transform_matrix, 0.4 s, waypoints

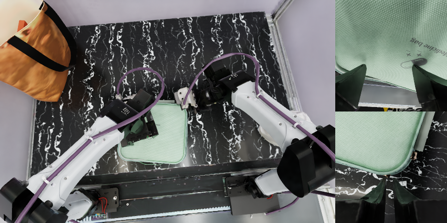R 307 -93 86, -11 68 -73, 99 17 0, 11. L 209 97 101, 1 1 -100, 25 -97 -1, 75. Camera 146 3 768, 22 -2 -97, -9 -100 0
right matrix: -0.124 0.986 -0.114 0.307 0.717 0.169 0.676 -0.093 0.686 0.002 -0.728 0.086; gripper: 0.011
left matrix: 0.969 0.247 0.005 0.209 0.246 -0.969 0.009 0.097 0.007 -0.008 -1.000 0.101; gripper: 0.075

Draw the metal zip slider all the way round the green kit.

right matrix: -0.135 0.986 -0.101 0.318 0.705 0.167 0.689 -0.090 0.696 0.021 -0.718 0.088; gripper: 0.007
left matrix: 0.973 0.227 -0.028 0.203 0.229 -0.969 0.088 0.111 -0.007 -0.092 -0.996 0.075
